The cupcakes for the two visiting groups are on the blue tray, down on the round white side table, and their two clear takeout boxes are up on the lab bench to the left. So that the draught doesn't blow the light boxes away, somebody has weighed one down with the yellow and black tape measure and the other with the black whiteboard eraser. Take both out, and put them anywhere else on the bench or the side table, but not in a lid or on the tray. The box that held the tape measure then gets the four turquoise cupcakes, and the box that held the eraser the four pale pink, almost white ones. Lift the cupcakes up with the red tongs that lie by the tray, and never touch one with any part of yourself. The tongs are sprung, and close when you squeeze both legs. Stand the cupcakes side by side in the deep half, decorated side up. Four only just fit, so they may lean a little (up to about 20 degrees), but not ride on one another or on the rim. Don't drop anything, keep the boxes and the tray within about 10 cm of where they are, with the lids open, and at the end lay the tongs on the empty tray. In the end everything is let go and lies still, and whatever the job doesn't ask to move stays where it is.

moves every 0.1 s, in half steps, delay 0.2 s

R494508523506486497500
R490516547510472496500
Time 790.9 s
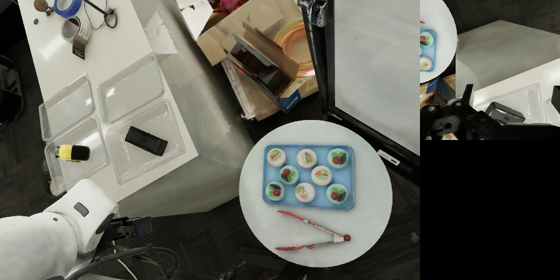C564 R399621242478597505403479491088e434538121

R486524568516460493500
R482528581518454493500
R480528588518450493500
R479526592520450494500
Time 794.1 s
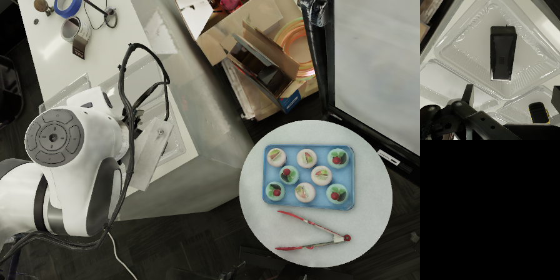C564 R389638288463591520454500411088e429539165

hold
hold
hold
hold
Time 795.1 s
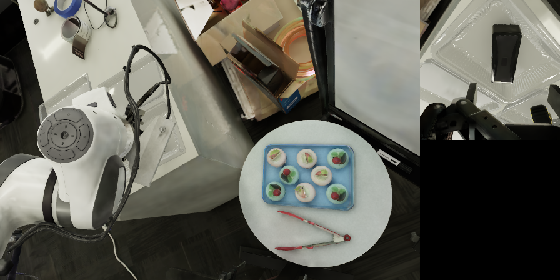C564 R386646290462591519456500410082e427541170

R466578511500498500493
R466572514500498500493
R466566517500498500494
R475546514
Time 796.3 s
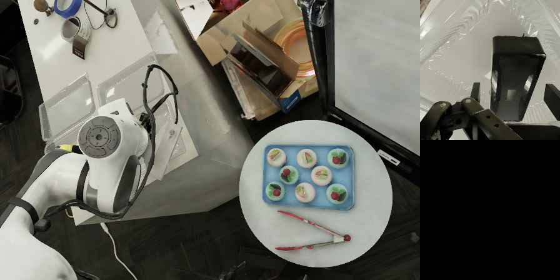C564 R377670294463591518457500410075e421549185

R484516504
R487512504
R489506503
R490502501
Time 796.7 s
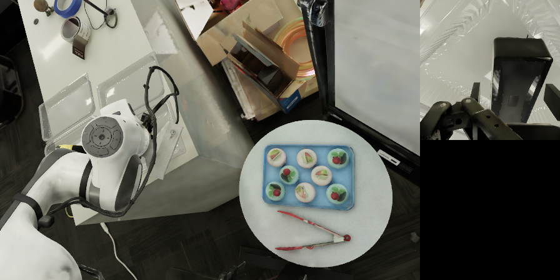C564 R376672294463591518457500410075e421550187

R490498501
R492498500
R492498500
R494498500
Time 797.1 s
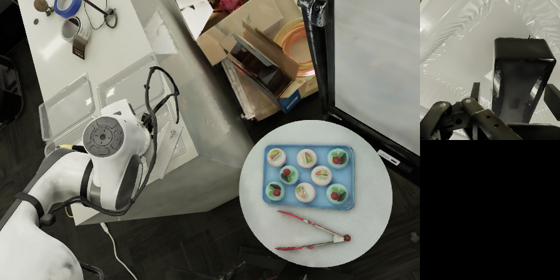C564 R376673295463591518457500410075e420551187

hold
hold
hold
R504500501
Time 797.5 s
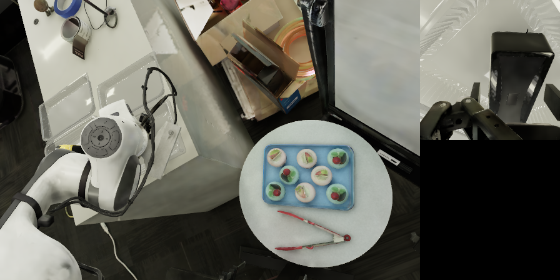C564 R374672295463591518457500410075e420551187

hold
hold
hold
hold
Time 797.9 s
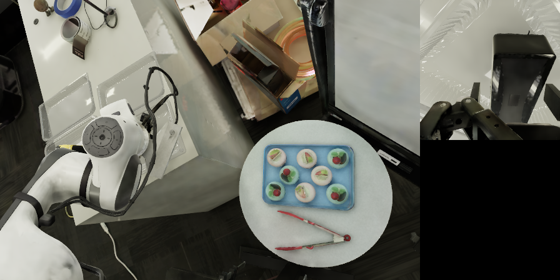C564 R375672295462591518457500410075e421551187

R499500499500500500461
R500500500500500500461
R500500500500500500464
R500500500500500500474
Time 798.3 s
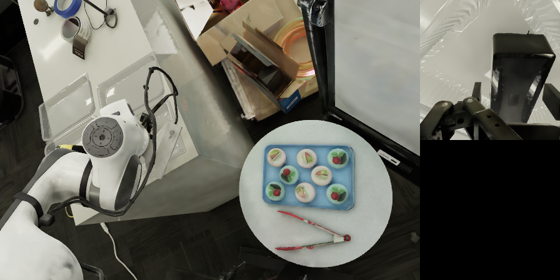C564 R375672295462591518457500410062e421551187

R500500500500500500483
R500502500500500500487
R501502499500500500487
R501502499500500500487
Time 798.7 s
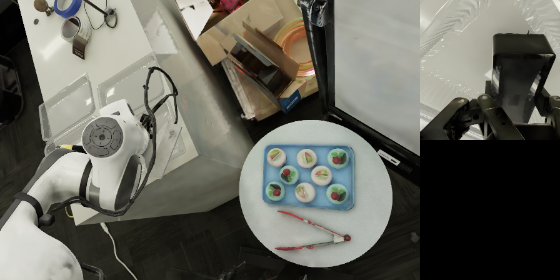C564 R375672295462591518457500410049e421550186

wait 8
R500458500
R500416500
R484390484500490500490
R470374462497480500490
R455400438496470499490
R443434421494464497490
R452466429496468496490
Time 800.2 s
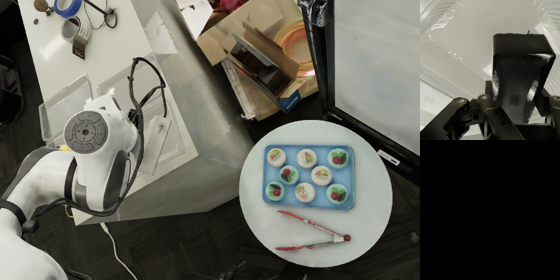C564 R371659294459590517464501407049e422547183

R451488425497464494490
R451494419497460494490
R460492429497464494490
R456488425499462496490
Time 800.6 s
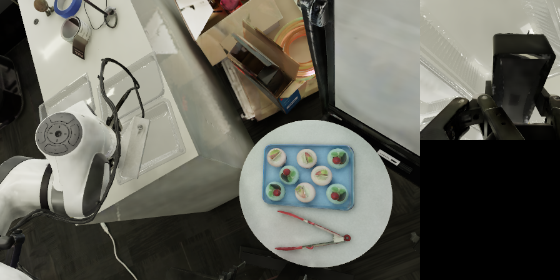C564 R361656286457590509481501402049e422545179

R455486421499460496490
R463484429499466496490
R459484425497464494490
R456484419499460493490
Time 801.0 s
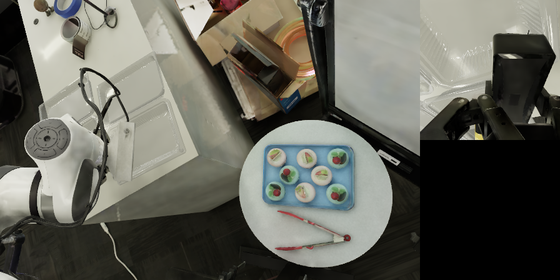C564 R353657278456590502498501400049e420545178

R463484429499464493490
R459484428500462494490
R456484425500460494490
R466482435500464494490
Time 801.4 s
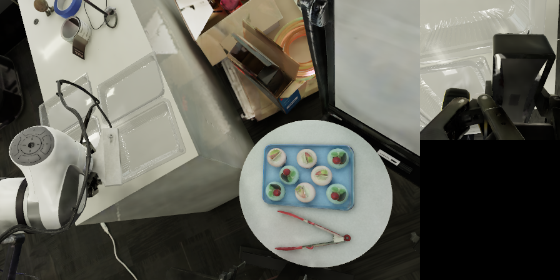C564 R345657269456590494516501401049e419545177

R467506439500468494490
R473524448499470496490
R480534455497474494490
R490546467497482494490
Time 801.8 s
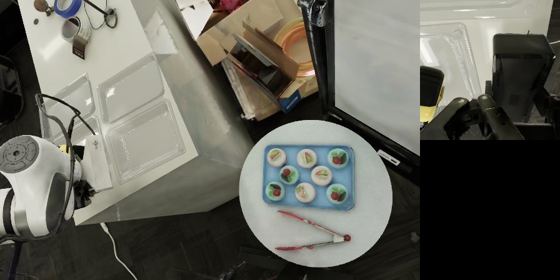C564 R338658261458590488531502405049e417545177

R499548479499488493490
R504542490500494494490
R504536496503496494490
R503528497503498494490
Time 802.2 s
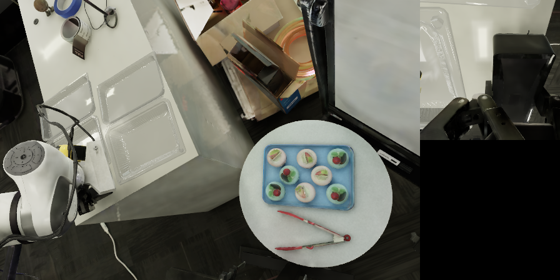C564 R336666257459590483538500407049e416547180

R503522497
R503518494
R503516494
R503514494
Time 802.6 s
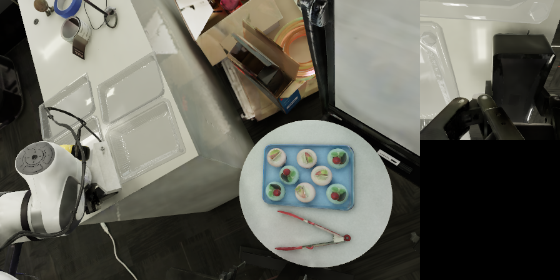C564 R336670258459590483538500407049e415549182

R503514494
R503508494
R503502494
R503498494
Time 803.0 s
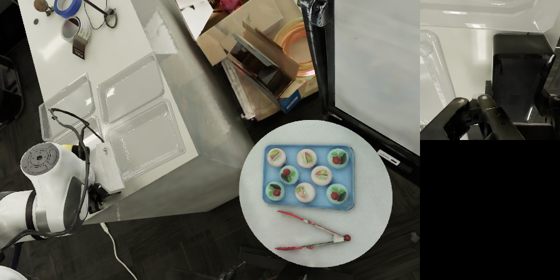C564 R336673258460590483538500407049e414550183

R501496496
R503496494
R504496496
R507496496
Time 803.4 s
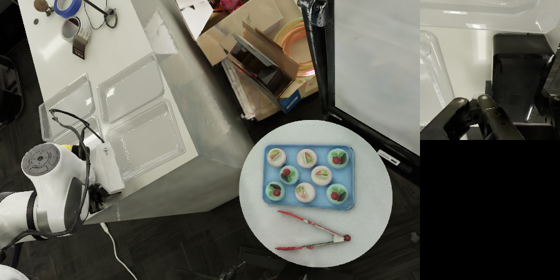C564 R335673258460590483538500408049e414550183

R508496497
R508494500
R506496500
R504496499
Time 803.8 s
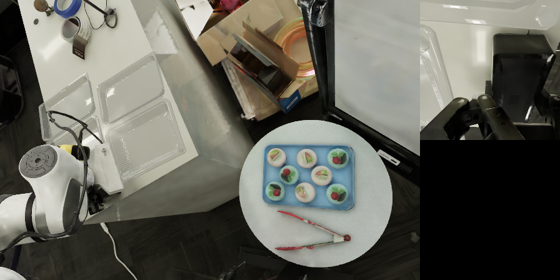C564 R336673257461591484539501408049e414549183

hold
hold
hold
hold
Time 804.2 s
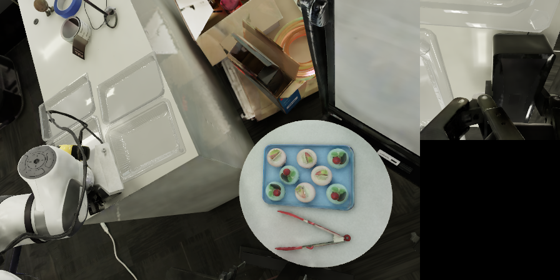C564 R337672257461591484539500408049e414549182

R499500501499500501517
R499500501499500501517
R499500501499500501517
R497500500499500501508
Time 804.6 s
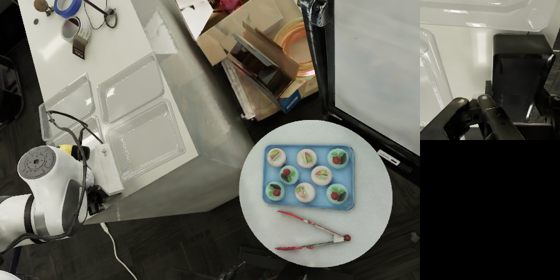C564 R337672257461591484538500408057e414549182

hold
hold
hold
hold
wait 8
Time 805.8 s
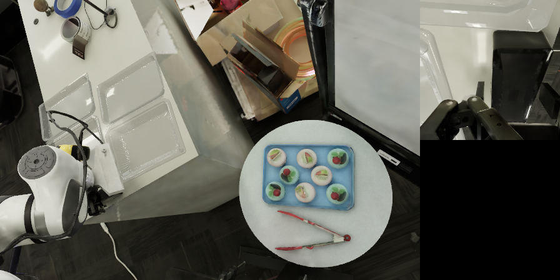C564 R337672257461591484538500408065e414549182

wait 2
R514466508
R530430516
R540396528500504500500
R547376535501508499500
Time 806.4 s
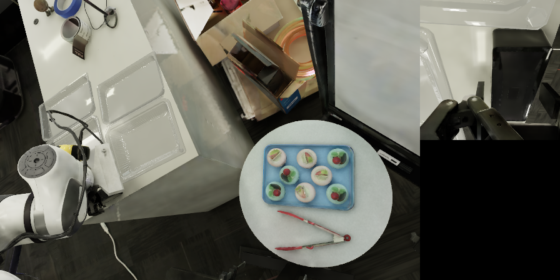C564 R337670258460590483538499408065e415548181

R533378550503522497512
R516390561503532494512
R497412568501540493510
R486428574499544493500
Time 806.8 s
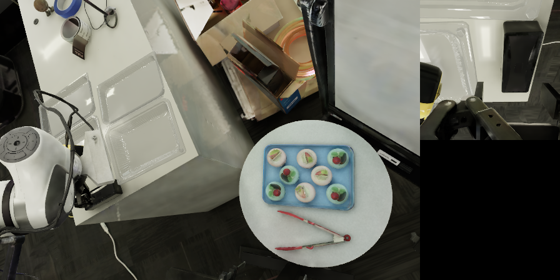C564 R340652265457589487530501405077e418545177

R480440576499546493511
R477444582499548493511
R473446586499548493508
R469448591500550494500
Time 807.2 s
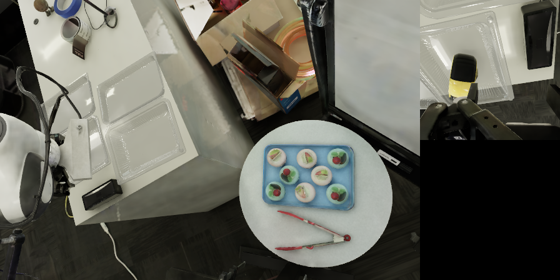C564 R338640275456589496508500400088e419545177

R476468569500536494500
R483488548503522494500
R492504528503510494500
R497510520503506494500
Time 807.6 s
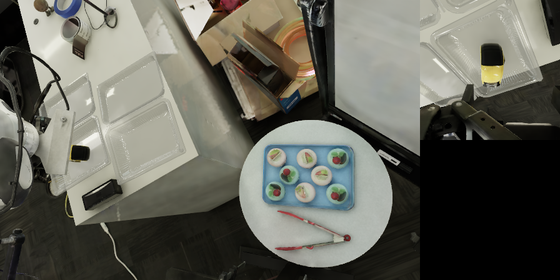C564 R334632284456590503489498401088e417546179

R500510517503504494500
R500508514503504494500
R499504513504504496500
R497502508
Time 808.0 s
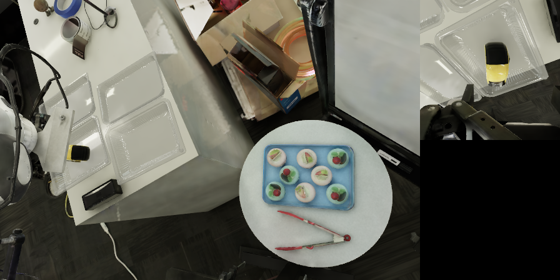C564 R334633286457590504487498401088e416547180

R497500506
hold
hold
hold
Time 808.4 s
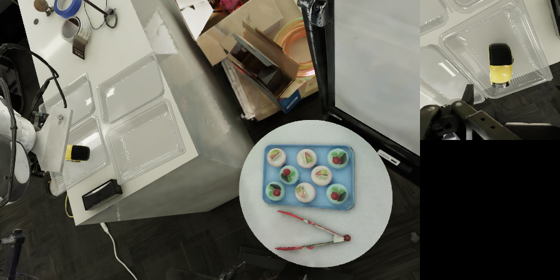C564 R333633287458591505486499401088e416547180

hold
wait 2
R483524503500496500495
R463548506500492500495
R450560510500490500500
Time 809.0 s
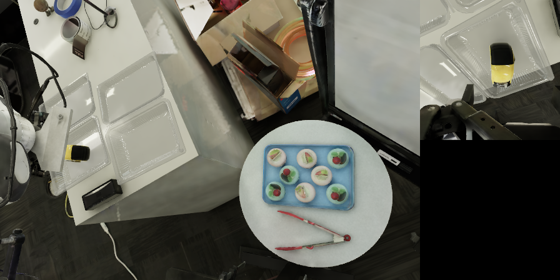C564 R333633287458591506486500401087e415548181

R441572514500488500500
R438576517501488501500
R442570518501488501500
R446574517501490501492
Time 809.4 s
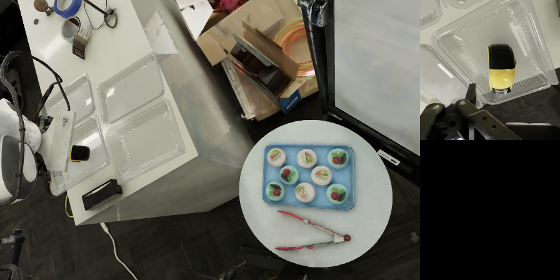C564 R327643287459591504488499401083e412552185

R450572516501490504492
R455568514501492504493
R466548511501494504500
R470538510501494504500
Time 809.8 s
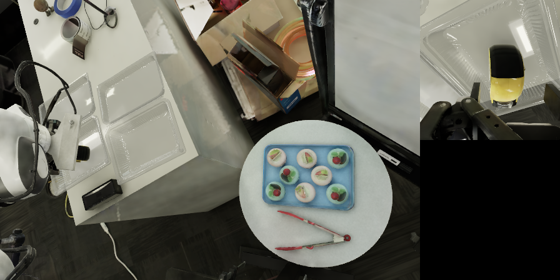C564 R320655289459591503491499400075e408557191

R473530507503494503500
R475526506503494503500
R477524506501494501500
R479522504500494503500
